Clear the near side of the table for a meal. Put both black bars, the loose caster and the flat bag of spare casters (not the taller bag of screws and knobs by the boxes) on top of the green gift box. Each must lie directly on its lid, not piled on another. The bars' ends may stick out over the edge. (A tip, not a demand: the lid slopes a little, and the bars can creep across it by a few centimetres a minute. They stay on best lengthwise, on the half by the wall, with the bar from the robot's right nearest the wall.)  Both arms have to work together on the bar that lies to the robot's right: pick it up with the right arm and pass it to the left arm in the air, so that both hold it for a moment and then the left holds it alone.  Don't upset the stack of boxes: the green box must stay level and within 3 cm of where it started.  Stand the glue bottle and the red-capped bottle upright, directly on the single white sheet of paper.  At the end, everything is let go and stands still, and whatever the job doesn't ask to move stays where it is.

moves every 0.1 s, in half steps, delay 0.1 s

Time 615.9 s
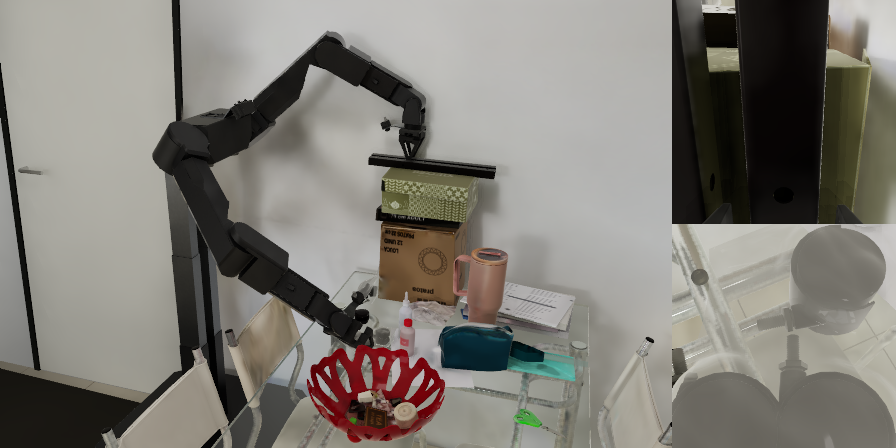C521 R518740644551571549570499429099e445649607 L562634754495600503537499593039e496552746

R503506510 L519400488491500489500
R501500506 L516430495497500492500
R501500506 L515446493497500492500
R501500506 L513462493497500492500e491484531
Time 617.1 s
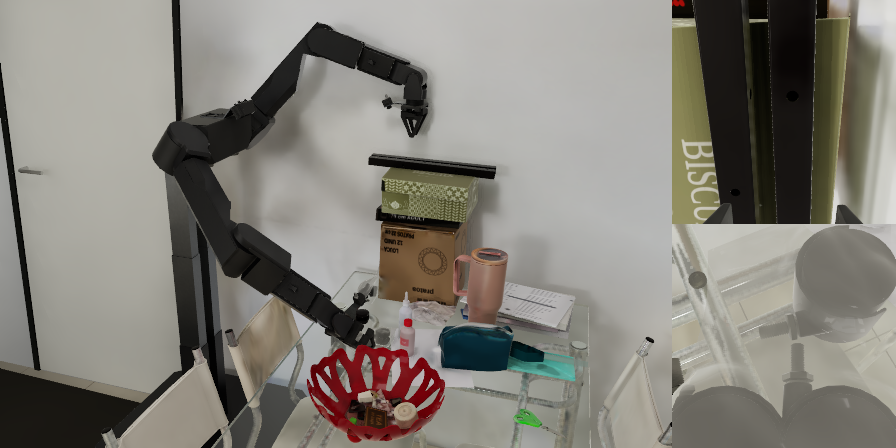C521 R519742646551571549570499429099e446650609 L564617752499600500537501593039e491544755

L500498500
hold
R500500500500500500467
R500498500500500500467
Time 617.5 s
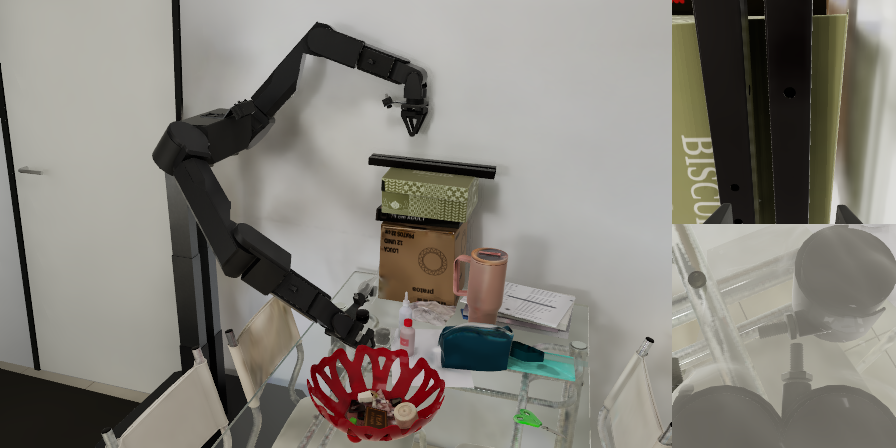C521 R519742646551571549570499429093e446650609 L564617752499600499537501593039e491544755

R500498500500500500480
R500498500500500500481
R500498500500500500481
R500498502500500500481
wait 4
R498470502500504500490
R493442505500506500490
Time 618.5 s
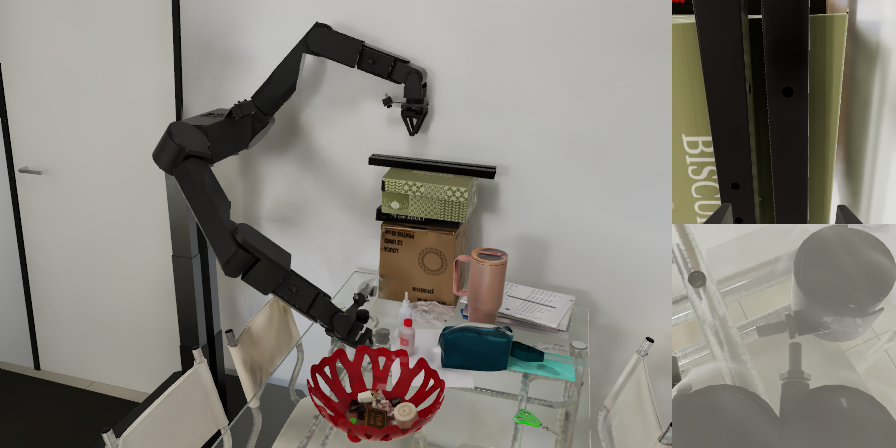C521 R519742646551572548570499428086e445649608 L564617752499600499537501593039e490544756

R485394513504508496490
R493358513505512494490
R500326526507510491490
R500322540507508489490
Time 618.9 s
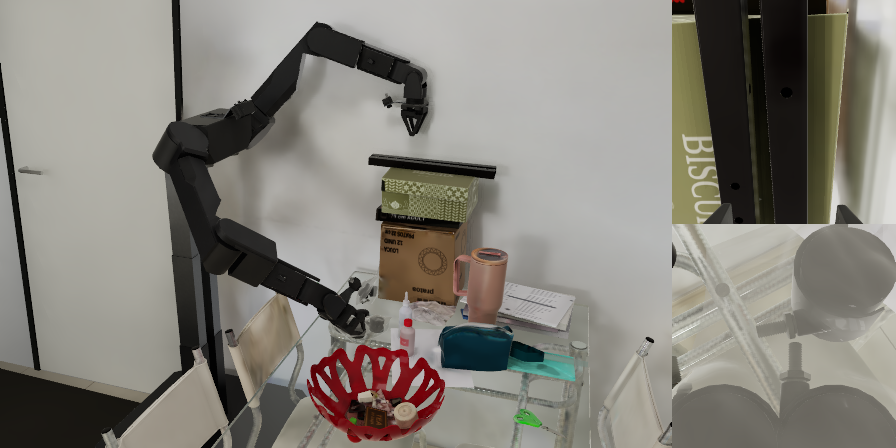C521 R514726646552574542563500422086e436642599 L564617752499600499537501593039e490544756

R490330545507506491490
R486336539507508493490
R489334531505510490490
R489332529503510490490
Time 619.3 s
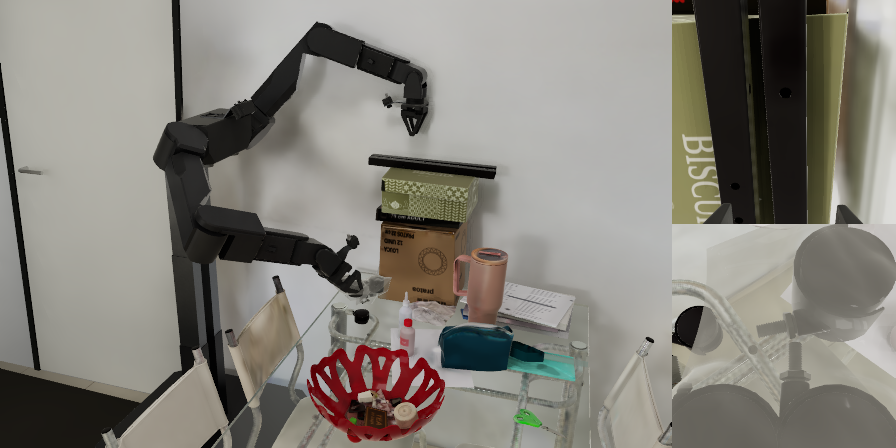C521 R513698651557573538555501416086e428631592 L564617752499600499537501593039e490544756

R487334531505508490490
R487334533503508490490
R487336527501510490490
R489334531503508490490
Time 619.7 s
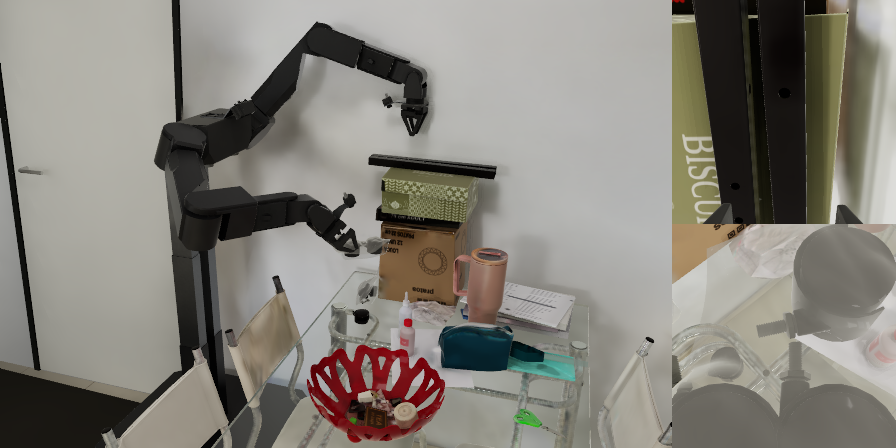C521 R511669655561573532545501411086e425621589 L564617752499600499537501593039e490544756

R503340538501510490490
R518344550501512488490e556456519
R547364585503508490490e602462545
R565384602503506490490
